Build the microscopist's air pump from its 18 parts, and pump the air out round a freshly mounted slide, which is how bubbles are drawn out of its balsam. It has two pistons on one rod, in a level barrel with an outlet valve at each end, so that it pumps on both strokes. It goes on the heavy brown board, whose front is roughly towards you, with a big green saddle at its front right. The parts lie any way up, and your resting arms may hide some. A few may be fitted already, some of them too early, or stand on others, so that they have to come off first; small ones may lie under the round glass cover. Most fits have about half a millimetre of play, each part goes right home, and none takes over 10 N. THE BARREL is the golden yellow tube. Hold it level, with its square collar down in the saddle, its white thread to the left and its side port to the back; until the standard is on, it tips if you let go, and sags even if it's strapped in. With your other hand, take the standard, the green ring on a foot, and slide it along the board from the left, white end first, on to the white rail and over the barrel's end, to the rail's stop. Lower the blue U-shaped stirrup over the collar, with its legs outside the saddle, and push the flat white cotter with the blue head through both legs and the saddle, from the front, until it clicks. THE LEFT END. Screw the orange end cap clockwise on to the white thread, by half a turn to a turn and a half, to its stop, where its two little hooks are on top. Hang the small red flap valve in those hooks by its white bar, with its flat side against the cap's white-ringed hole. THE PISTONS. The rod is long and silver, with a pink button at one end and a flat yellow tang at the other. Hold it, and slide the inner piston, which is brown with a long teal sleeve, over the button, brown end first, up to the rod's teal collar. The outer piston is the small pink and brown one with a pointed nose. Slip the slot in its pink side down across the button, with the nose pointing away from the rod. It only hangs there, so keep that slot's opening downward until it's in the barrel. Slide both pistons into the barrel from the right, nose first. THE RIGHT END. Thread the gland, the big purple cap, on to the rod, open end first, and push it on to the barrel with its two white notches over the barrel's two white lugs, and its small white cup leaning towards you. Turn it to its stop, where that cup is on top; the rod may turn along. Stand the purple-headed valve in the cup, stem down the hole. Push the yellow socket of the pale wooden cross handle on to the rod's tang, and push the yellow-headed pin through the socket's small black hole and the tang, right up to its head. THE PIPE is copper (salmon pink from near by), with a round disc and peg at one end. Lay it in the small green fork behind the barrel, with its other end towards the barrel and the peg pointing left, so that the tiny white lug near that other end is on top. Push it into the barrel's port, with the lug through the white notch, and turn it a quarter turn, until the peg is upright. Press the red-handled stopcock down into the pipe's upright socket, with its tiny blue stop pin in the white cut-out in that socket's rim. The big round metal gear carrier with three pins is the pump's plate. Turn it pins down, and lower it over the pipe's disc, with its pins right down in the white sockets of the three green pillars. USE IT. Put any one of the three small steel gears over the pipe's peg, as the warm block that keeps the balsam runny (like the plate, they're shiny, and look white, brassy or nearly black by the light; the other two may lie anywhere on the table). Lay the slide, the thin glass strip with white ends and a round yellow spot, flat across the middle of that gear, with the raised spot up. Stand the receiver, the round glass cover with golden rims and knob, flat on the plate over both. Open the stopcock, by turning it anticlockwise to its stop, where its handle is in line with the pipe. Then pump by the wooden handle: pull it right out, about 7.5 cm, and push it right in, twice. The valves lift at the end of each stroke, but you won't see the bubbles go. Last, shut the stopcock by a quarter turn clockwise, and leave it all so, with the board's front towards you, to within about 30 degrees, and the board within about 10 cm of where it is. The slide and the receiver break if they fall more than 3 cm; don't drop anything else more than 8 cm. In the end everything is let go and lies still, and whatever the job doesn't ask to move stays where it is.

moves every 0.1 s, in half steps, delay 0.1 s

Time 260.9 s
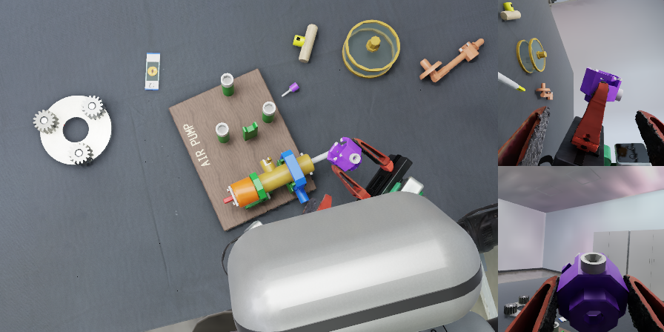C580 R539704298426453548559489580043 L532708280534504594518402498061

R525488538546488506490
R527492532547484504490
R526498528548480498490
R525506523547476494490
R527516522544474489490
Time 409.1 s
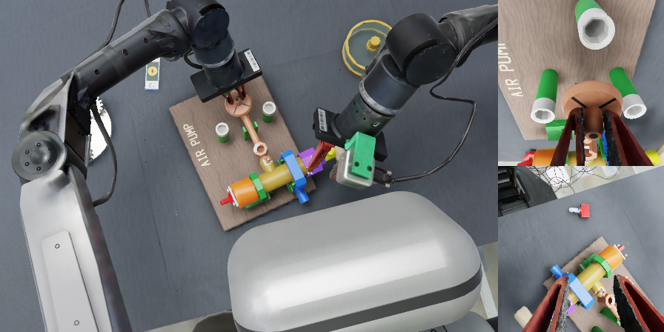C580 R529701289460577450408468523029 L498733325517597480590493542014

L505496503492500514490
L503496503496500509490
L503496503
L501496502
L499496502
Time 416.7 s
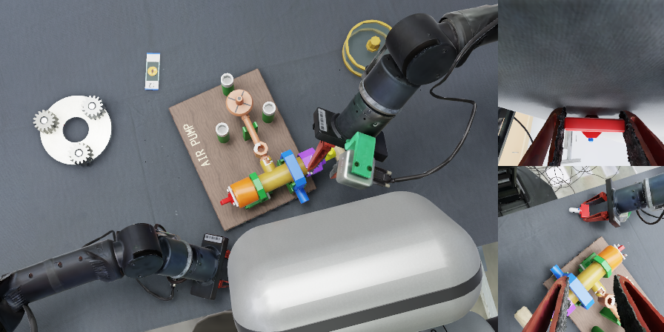C580 R529701289460577450408468523029 L500759250562577486521500598037

L496422501
L495400505
L491402512505500503490
L491402510506502502490
L493402511506502502490
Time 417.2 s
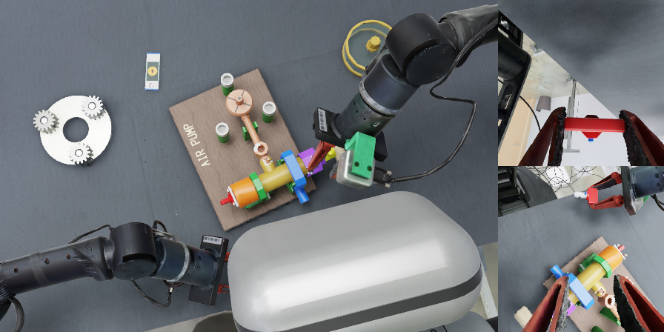C580 R529701289460577450408468523029 L502738249563576484521503598037

L493402511506500502490
L497400510508502500490
L495402511508500500490
L495402511506500502490
L495438511506500502490
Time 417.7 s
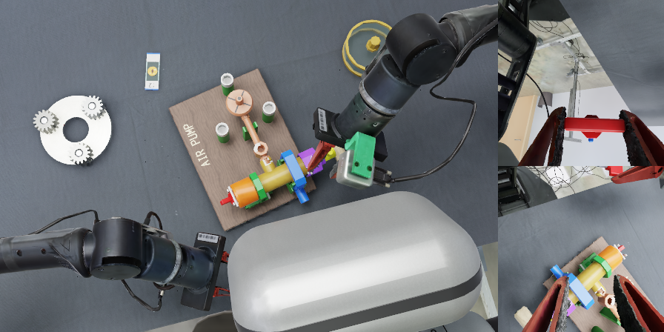C580 R529701289460577450408468523029 L501716249563576484521504598037

L495474511508502502490
L497494503
hold
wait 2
L499500502504502499490
L501500504507506498490
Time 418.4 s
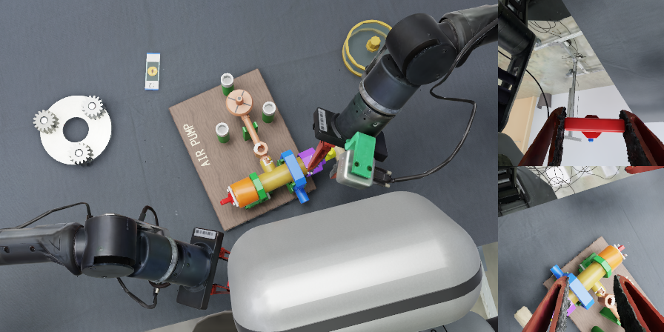C580 R529701289460577450408468523029 L501712250562577486522501598037

L502502509509508498490
L503502513511510497490
L504502516514514495490
L505504520516514496490
L505506522518516496490
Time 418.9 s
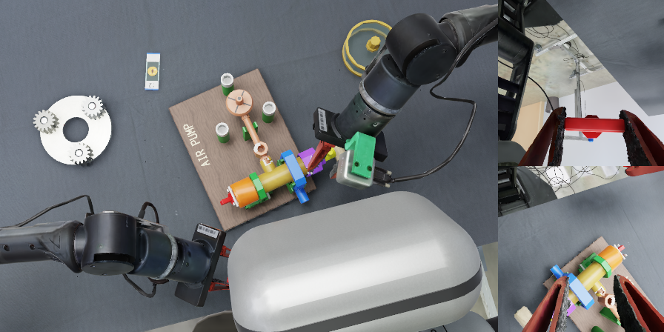C580 R529701289460577450408468523029 L501713252563577487532489594037

L506506524520520495490
L507506527520520493490
L507506527522522494490
L507506527524524494490
L509506529526526495490
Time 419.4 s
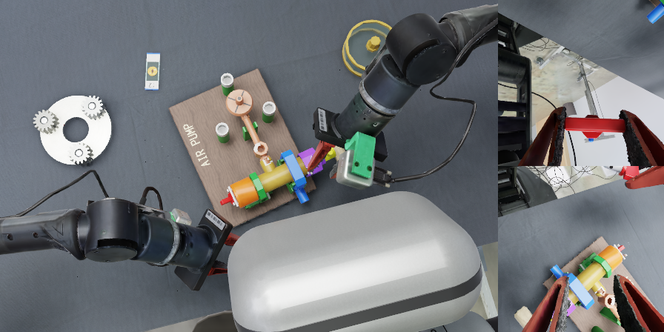C580 R529701289460577450408468523029 L502714258564576490550469581037

L508508531528526495490
L510508534531526494490
L509508536531528494490
L507510535530530496490
L510512534532530496490
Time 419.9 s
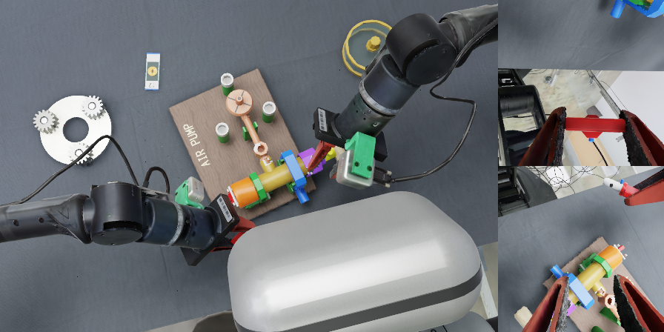C580 R529701289460577450408468523029 L503715266565575494566447553037

L510510534533530494490
L509510536533532494490
L509512536534532497490
L511512536534532497490
L511512536536532495490
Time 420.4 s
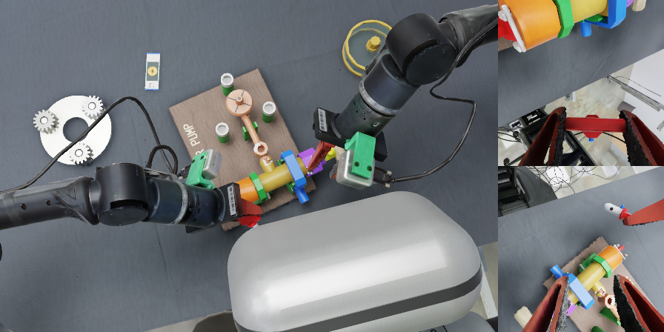C580 R529701289460577450408468523029 L505717275567574498574434511037

L509512537536532497490
L509512536535532499490
L511512538536530497490
L511512536536530497490
L507514535535530499490
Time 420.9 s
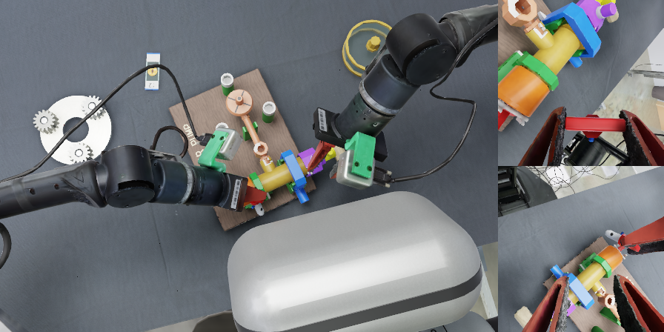C580 R529701289460577450408468523029 L506719284569573503569436466037

L509512536535530501490
L509512536533530500490
L510510534533530500490
L508510531531526500490
L508510531531526500490
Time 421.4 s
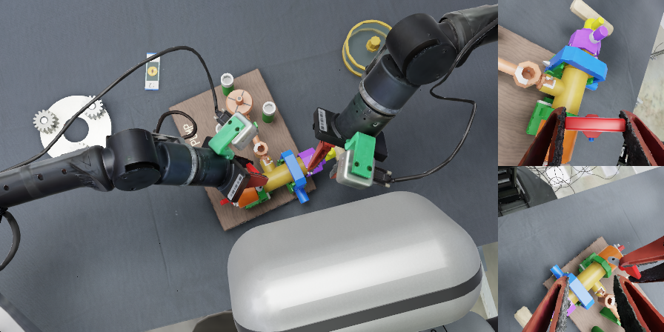C580 R529701289460577450408468523029 L508721292570572507554454430037

L507512529531526502490
L507510529529524501490
L507510527529522501490
L507510527526520503490
L506510522524520502490
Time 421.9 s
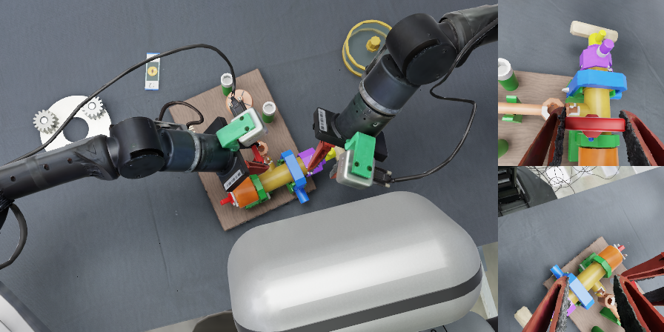C580 R529701289460577450408468523029 L509723299570571510537477410037

L506508522522518502490
L505508520518516501490
L506508518516514502490
L505508514514512502490
L505506512514510502490
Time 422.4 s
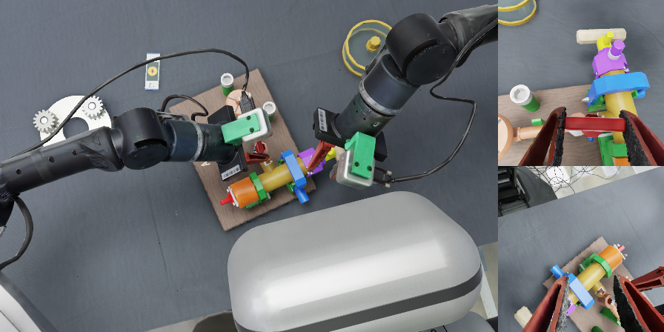C580 R529701289460577450408468523029 L510724304570570512522494403037

L504506509510506501490
L504506507506506500490
L502506507
L501506502
L502504501
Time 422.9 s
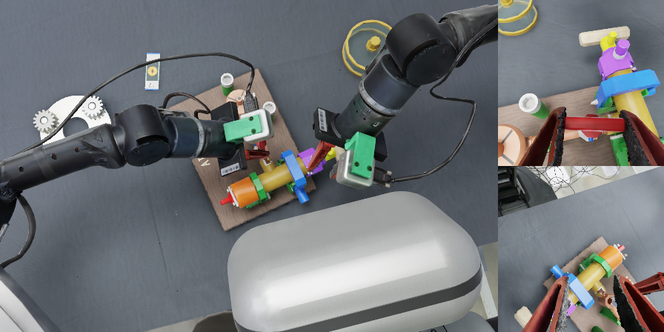C580 R529701289460577450408468523029 L510724306570570513519500402037

L502504501
L502504501
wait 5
L500502500
L498506499
L498506499
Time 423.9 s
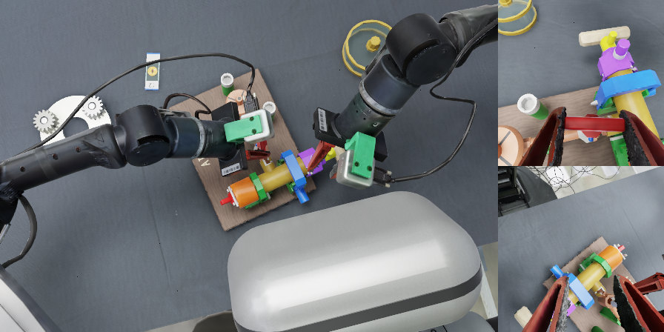C580 R529701289460577450408468523029 L510725305571570513518499402037

L498506499
L500506500499500498490
L498508499
L498510499
L498508499
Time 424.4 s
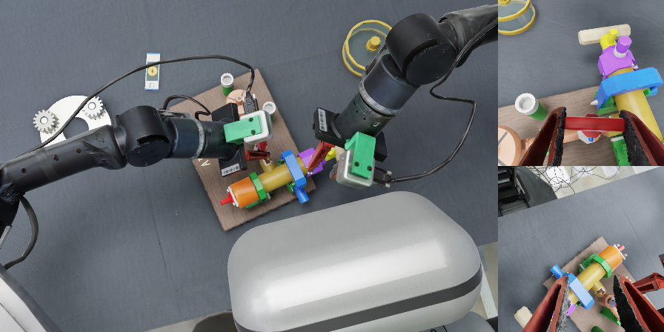C580 R529701289460577450408468523029 L510727305571569512518499402037

L498508501
L500508500
L500508500
L501506498
L500506500
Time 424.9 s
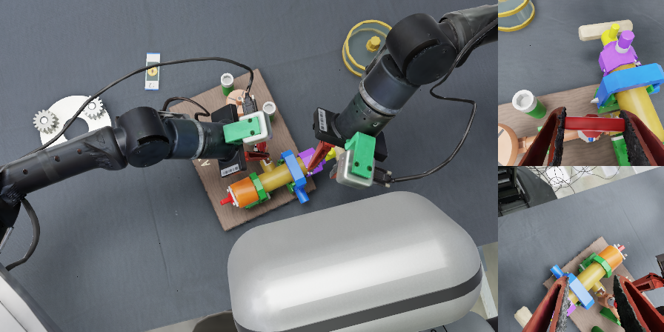C580 R529701289460577450408468523029 L510728305571569512518498402037

L500508500
L500508500
L500506500
L498506499501500502490
L499508498
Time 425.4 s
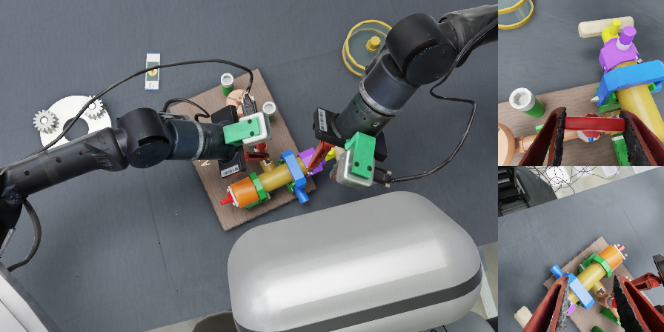C580 R529701289460577450408468523029 L510730305571569512518499402037

L499508498
L496506499
L497506497498500501490
L497508497
L496510499
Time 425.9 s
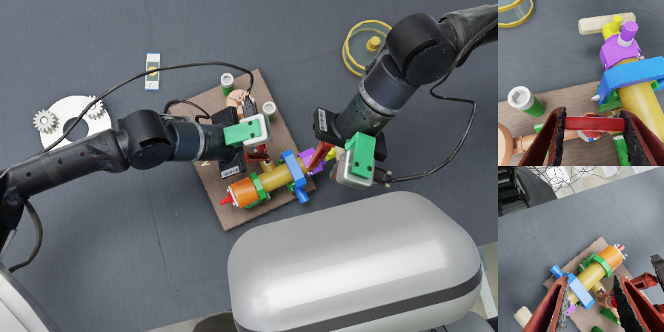C580 R529701289460577450408468523029 L510731305571569512518499402037

L496510499
L496510499
L498510499
L498512499
L498512499
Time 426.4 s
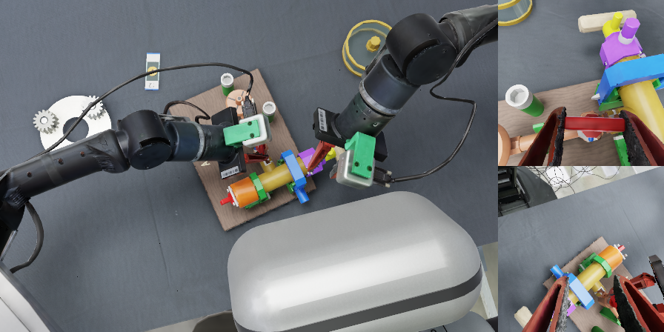C580 R529701289460577450408468523029 L510732305571569512518499402037

L498512499
L498514499
L498514499
L498514499
L497514497
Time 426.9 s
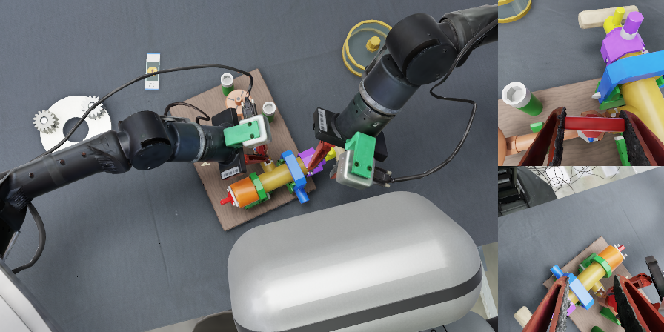C580 R529701289460577450408468523029 L510734305571569512518498402037

L495514497499500504490
L493516496
L491518496
L491522494498500506490
L491522494498500506490
L489524493496500507490
L487526493496500507490
L487526493496498507490
L486528492496498507490
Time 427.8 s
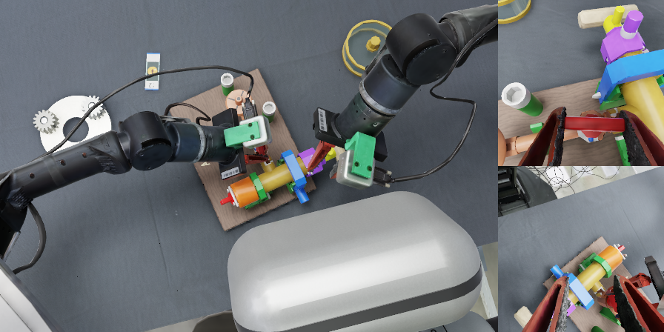C580 R529701289460577450408468523029 L510734305571569512518499402037

L500500500500500500490
hold
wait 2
L498504499500500500531
L498502499500500500531
L498502499499500502526
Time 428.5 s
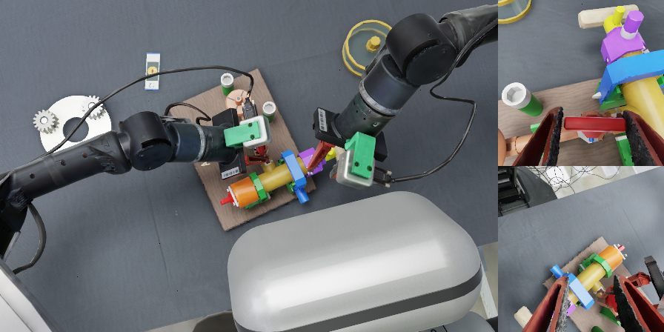C580 R529701289460577450408468523029 L510734305571569512518499402061

L500500500500500500506
hold
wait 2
L478476496
L456454493
L453430498
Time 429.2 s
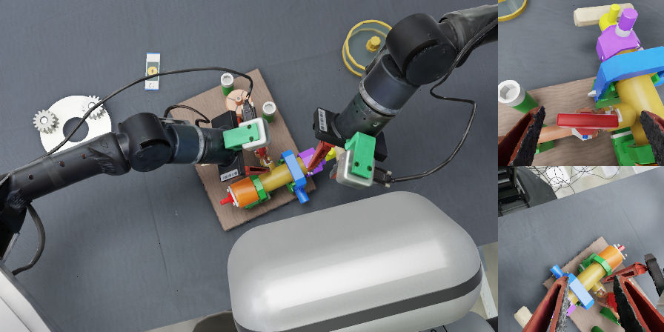C580 R529701289460577450408468523029 L508731303572569510517497402067

L460414504
L478440505
L488472507
L493492502
L497498497
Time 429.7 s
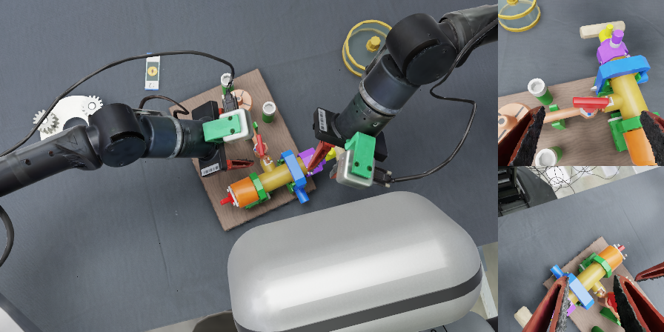C580 R529701289460577450408468523029 L503721304571569512518499402067

hold
hold
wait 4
L484508514497494505500
L436532547492478516500
L370560586487456527500
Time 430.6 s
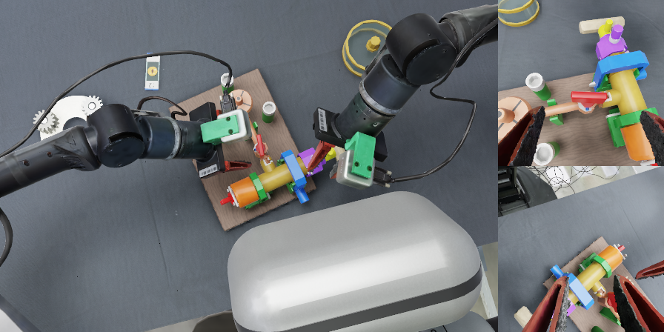C580 R529701289460577450408468523029 L498723306567573513523496403067

L305578606482438539500
L257582597476428543500
L239570572475424541500
L249552541478426538500
L291534517482440530500
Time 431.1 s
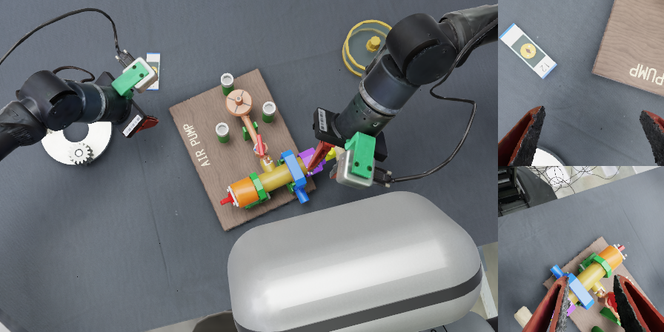C580 R529701289460577450408468523029 L443742325526594523576495435067

L365516504489462520500
L441502503497484510500
L486496505
L497496505
L498496506
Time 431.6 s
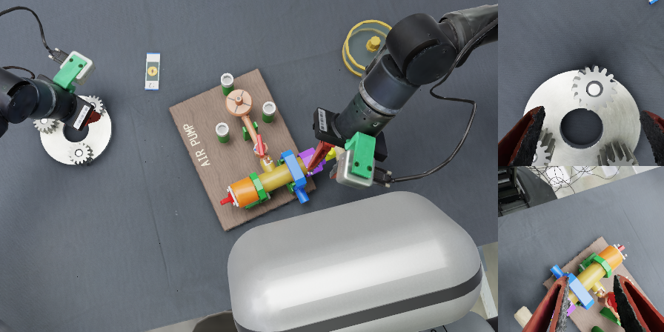C580 R529701289460577450408468523029 L426745325513597521586499449067

L498498506
L498498506
L499498504
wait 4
L504508501498502499493
L506514502498504499493
L510520503499506498500
L513524499497508497500
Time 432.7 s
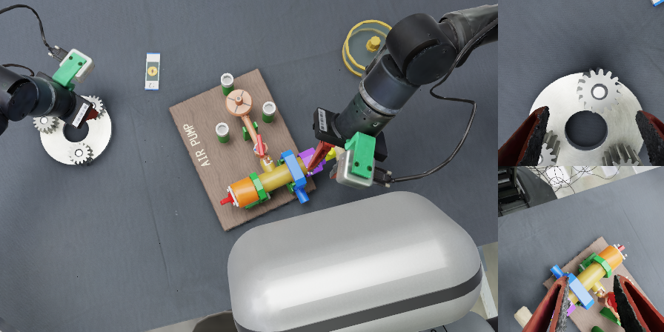C580 R529701289460577450408468523029 L425745327513597522585500447061

L513526497497506497500
L513520497
L511520499497504497500
L508520500496506499500
L509520498
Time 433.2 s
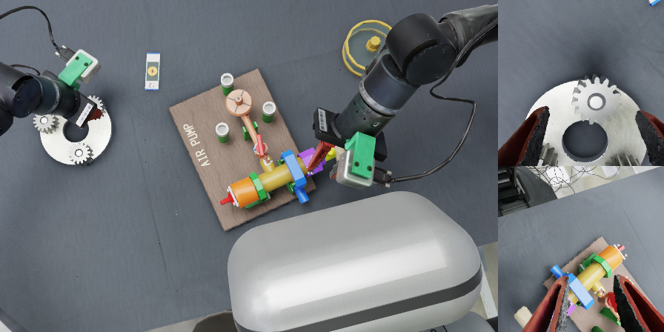C580 R529701289460577450408468523029 L426748327515597520582499443061

L511520499499504498500
L507520498499506498500
L507518498
L507516498
L509514498496504499500
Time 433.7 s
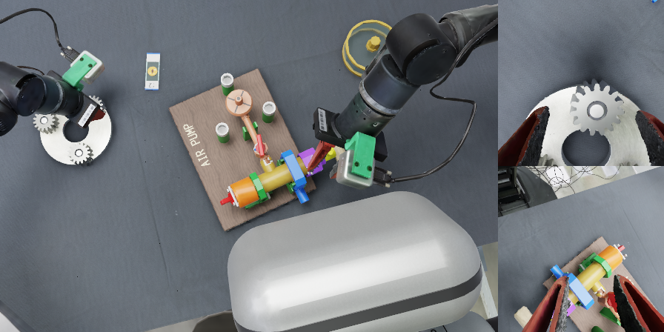C580 R529701289460577450408468523029 L427751328516597519581498441061

L507514496
L509514498
L507516496498504499500
L505516495
L505516497497504497500
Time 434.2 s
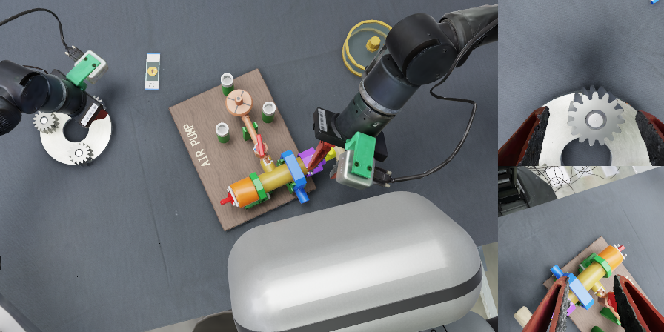C580 R529701289460577450408468523029 L428752328516597518579498439061

L505516497
L507516498
L509516496498504499500
L507516498
L505512497
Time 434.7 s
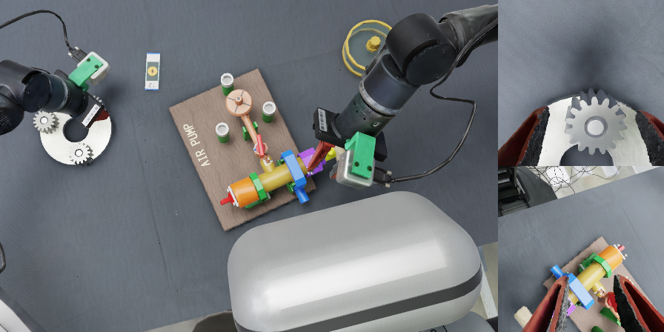C580 R529701289460577450408468523029 L429754329517597517578497437061

L505508497
L503508497
L503508497
L503508497
L503506497
L502502499
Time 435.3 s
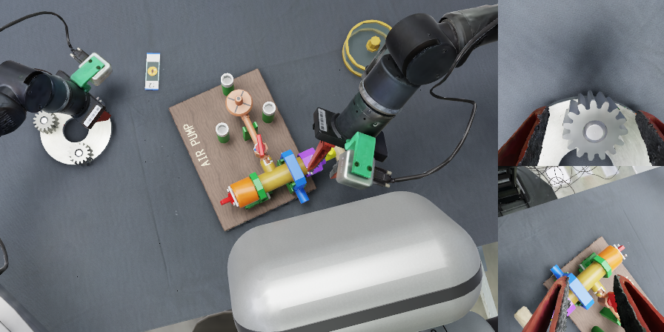C580 R529701289460577450408468523029 L429755328517597516578497437061

hold
L501500498500500500460
L501500498500500500460
L500500500500500500460
L500500500498500499460
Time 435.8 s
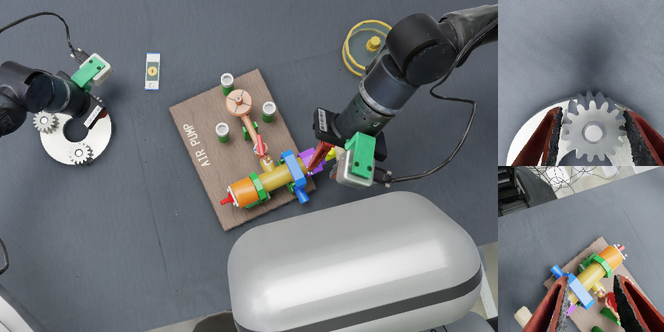C580 R529701289460577450408468523029 L429755328517597516578497437042

L501500498498500499460
L502500501500500500460
L499484502
L496470501
L497462503
L497456503
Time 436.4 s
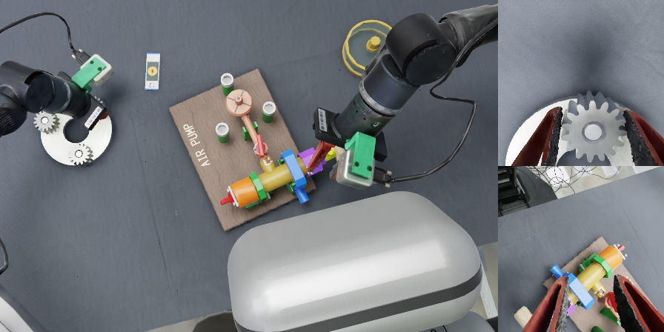C580 R529701289460577450408468523029 L430754328518597515577495436042

L496444507
L494434507
L494450509
L491470510
L492484506
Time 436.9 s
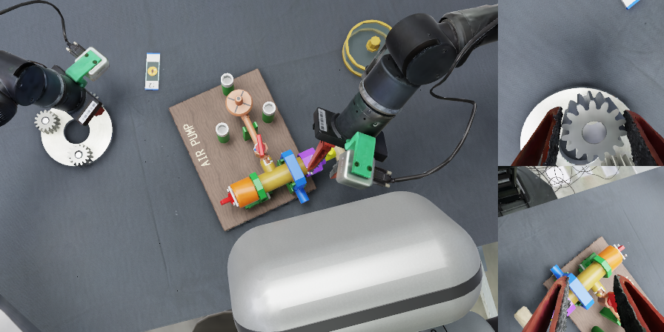C580 R529701289460577450408468523029 L430746327518597514577495436042

L495486505
L497486505
L497488505
L497494503
hold
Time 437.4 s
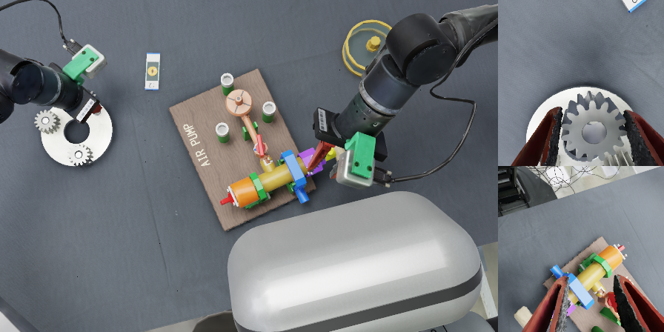C580 R529701289460577450408468523029 L429745328518597515577496437042

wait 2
L508502494502502501490
L526508478501510502490
L549518455499522502490
L570528432498530501490
L579530413498534499490
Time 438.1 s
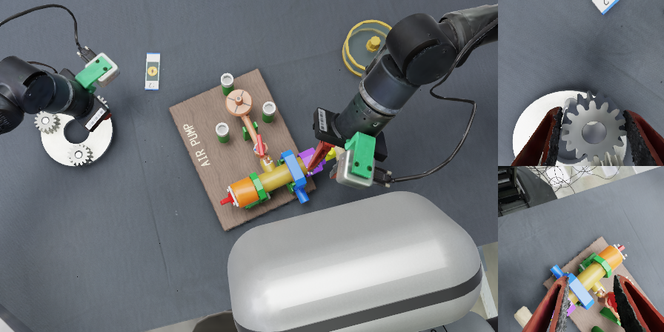C580 R529701289460577450408468523029 L438745322518597515568498427042

L580526407499534498490
L571520411501530498490
L557514424501524498490
L537510446501514498490
L513508474
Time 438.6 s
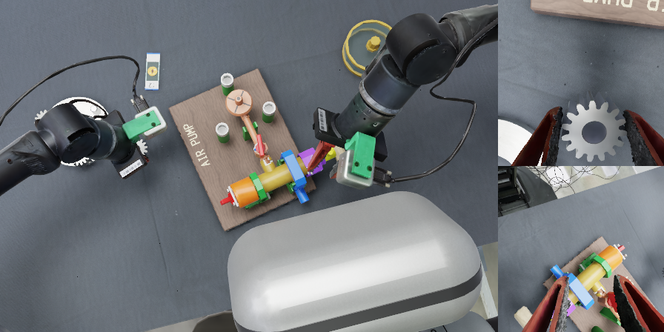C580 R529701289460577450408468523029 L454748304523597511550498413042

L501508490
L501506496
L501506496
L503506495
L503506497
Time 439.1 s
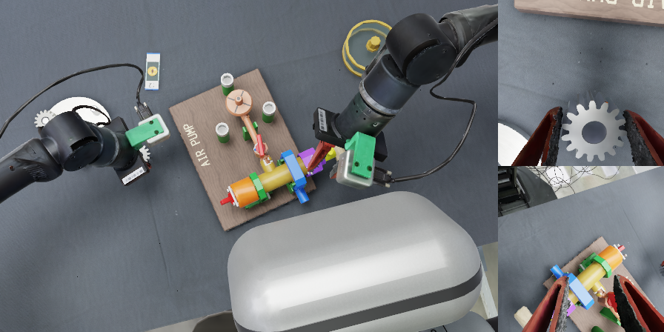C580 R529701289460577450408468523029 L454748303522597511549498413042

L502504499
hold
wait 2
L501516502
L501546502
L502556501
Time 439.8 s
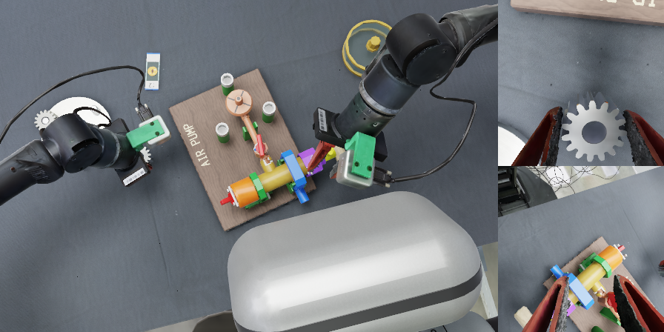C580 R529701289460577450408468523029 L453751304522597512550500413042

L507536496
L507514496
hold
hold
hold
